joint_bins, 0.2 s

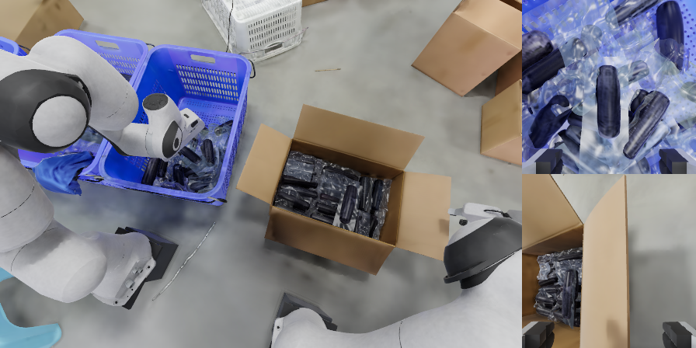R joints -23 41 -23 -98 47 105 -25, 495 -631 289, 10 60 -80, 4 -80 -59, 78. L joints -5 26 4 -147 -19 173 -9, 425 319 198, 1 -1 -100, 95 -33 1, 70. Camera 154 -103 1036, 31 12 -94, 38 -93 0

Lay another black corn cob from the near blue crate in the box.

128 128 128 128 128 128 128 255 132 134 126 131 126 132 129 229
